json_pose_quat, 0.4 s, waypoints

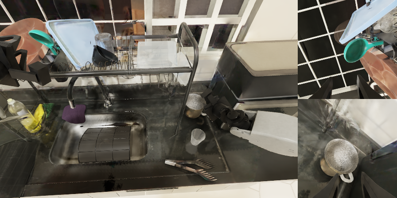R 609 -226 250, 85 13 -50, 42 -76 50, 31. L 496 373 604, 100 0 -6, -5 24 -97, 34. Base. Head 0 49. Camera 158 59 786, 66 -1 -75, -1 -100 0
{"right": {"position": [0.609, -0.226, 0.250], "rotation": [0.116, 0.803, 0.329, 0.484], "gripper": 0.031}, "left": {"position": [0.496, 0.373, 0.604], "rotation": [0.541, -0.447, 0.573, -0.423], "gripper": 0.034}, "base": [0.000, 0.000, 0.000], "head": [0.000, 0.852]}

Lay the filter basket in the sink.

{"right": {"position": [0.525, -0.159, 0.363], "rotation": [-0.008, 0.743, 0.459, 0.486], "gripper": 0.032}, "left": {"gripper": 0.035}}
